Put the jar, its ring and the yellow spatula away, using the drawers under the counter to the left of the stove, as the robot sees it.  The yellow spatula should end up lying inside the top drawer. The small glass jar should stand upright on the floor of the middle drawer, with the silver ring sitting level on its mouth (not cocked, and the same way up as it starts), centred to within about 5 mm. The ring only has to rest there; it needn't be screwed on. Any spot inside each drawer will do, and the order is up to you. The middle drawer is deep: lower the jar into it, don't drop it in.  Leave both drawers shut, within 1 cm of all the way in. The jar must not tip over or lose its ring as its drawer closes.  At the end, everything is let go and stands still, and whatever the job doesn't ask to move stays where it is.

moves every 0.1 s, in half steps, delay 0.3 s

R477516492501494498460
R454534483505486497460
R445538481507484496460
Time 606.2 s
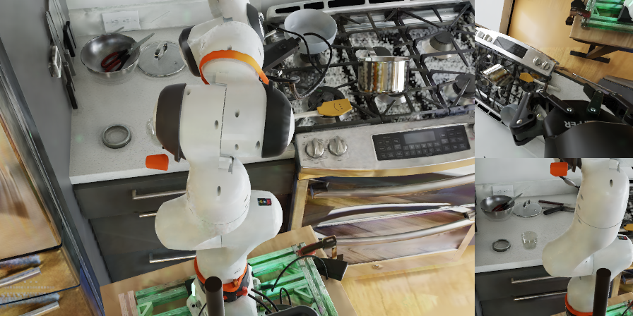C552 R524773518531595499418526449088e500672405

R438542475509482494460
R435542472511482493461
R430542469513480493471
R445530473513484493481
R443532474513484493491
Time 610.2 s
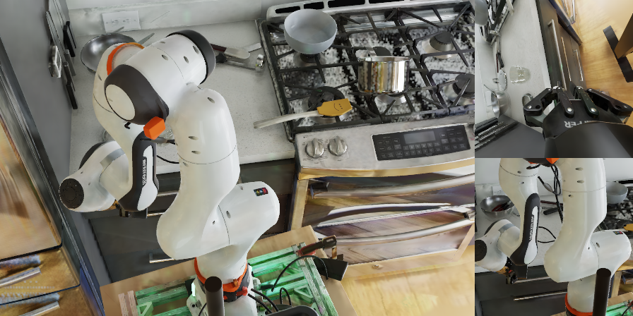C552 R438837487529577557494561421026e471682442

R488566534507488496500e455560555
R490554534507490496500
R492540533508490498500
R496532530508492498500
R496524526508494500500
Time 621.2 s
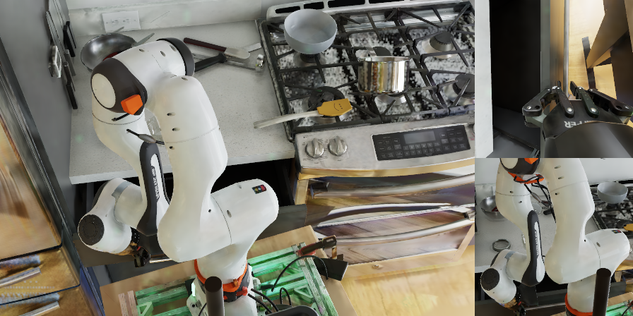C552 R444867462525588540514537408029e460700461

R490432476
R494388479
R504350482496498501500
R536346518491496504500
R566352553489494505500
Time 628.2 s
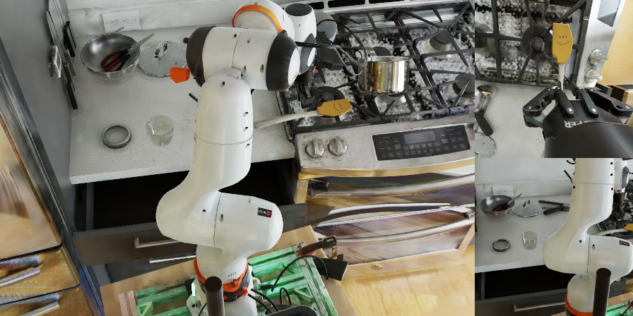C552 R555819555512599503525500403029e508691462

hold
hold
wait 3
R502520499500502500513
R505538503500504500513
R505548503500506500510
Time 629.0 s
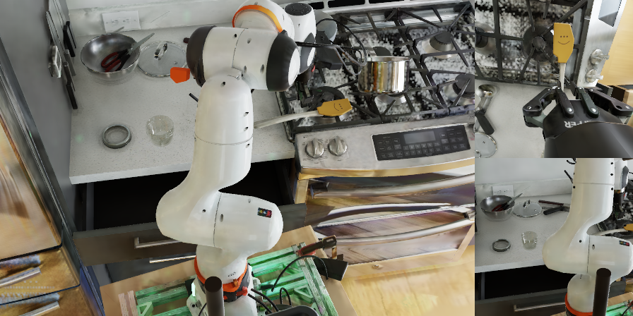C552 R554819556512599503525500403029e508691462

R505556505
R506554509
R505548513
R505540513
R506534515
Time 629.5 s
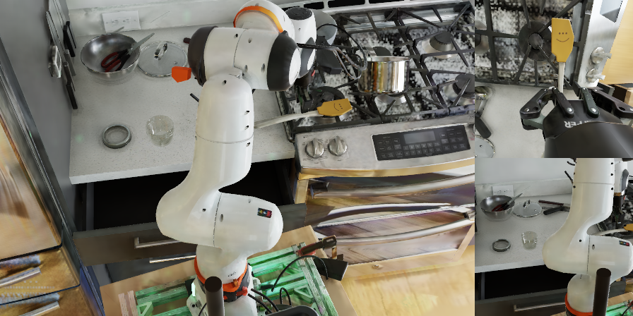C552 R554824554511599502524499403042e509692464

R506528515
R505528513
R505528513
R505530513
R505524513
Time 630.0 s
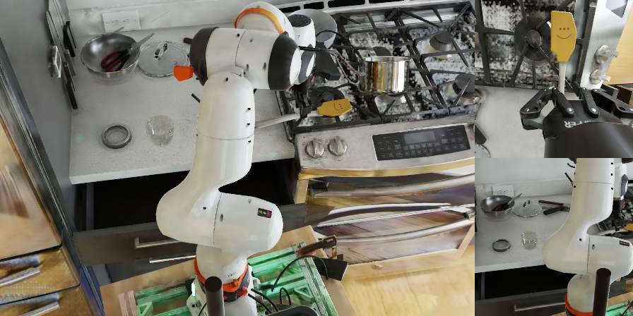C552 R554829554511599502524499403042e509695466

R505520513
R505516513
R505512513
R505512513
R504512509
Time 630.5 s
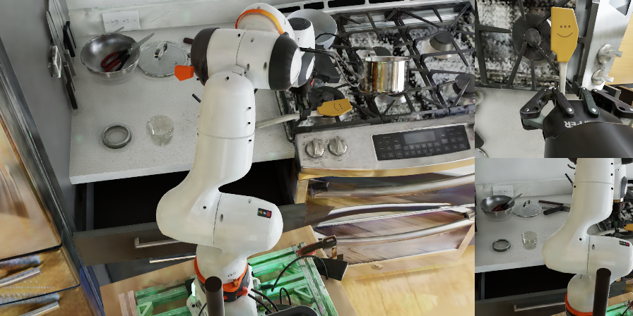C552 R554831554511599501524499403042e509696468

R504510507
R503506503
hold
hold
R499498498500500500460
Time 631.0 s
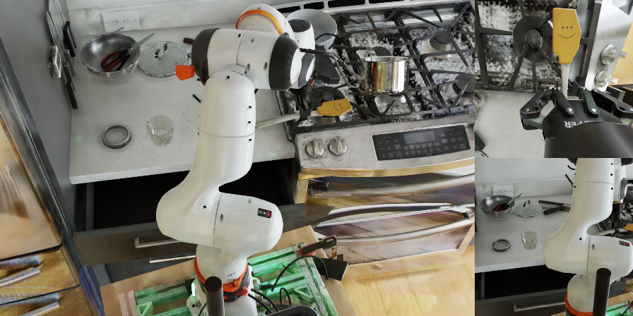C552 R555833556512599503523500403042e510697469

R499498498500500500460
R498498499500500500461
R490500501500498500471
R486500504500498500477
R486502504500498500477
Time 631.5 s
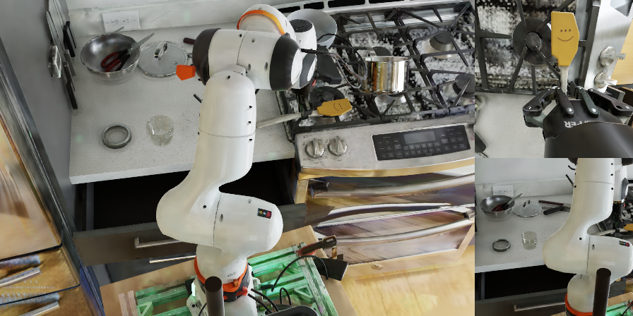C552 R556833556512599503522500402026e510697469

R486502504500498500477
R486500504
R486500504
R486500504
R486500504
R486502504
R486500504
R486500504
R486502504
R486502504
R486502504
R486500504
R486500504
R486500504
R486502504
R486502504
R486502504
R486502504
R488498503
R492496500
R494496500
R496494499
R498490499
R499488498
R499460498
R499430498
R482390486
R467360467
R445376446498500499490
R429406426498502499490
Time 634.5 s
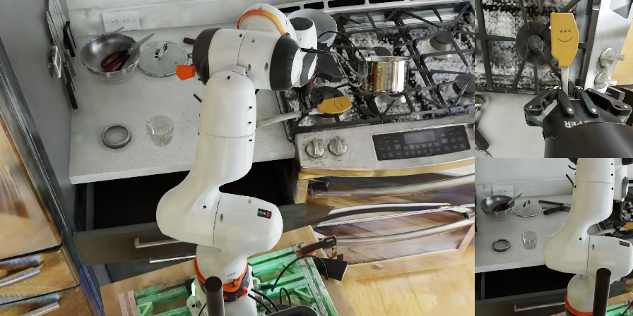C552 R556830557512599504522502402024e510696467

R422440407495504497490
R442468412493504496490
R444480413495504495490
R445484417497504495490
R438484415498506494490
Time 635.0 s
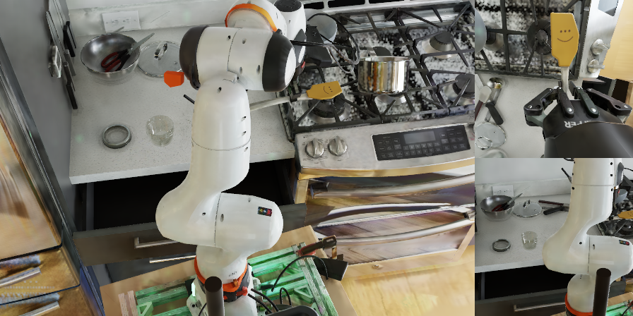C552 R545814555511599506521504402024e505686457

R452482428500504494490
R448482429502504493490
R446482427502504493490
R438482423502504493490
R449482433503502495490
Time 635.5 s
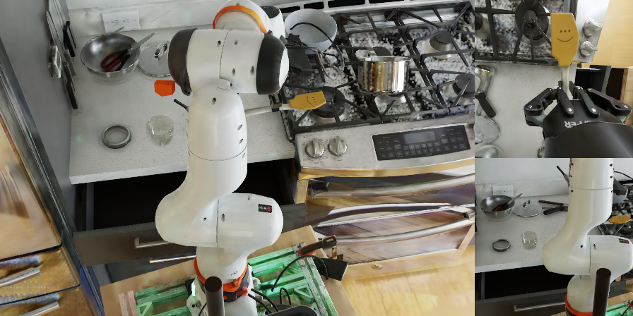C552 R532814545511599504518502402024e501681449

R447482431503502495490
R442482430503504495490
R435484426503504495490
R446484438
R444484436503502497490
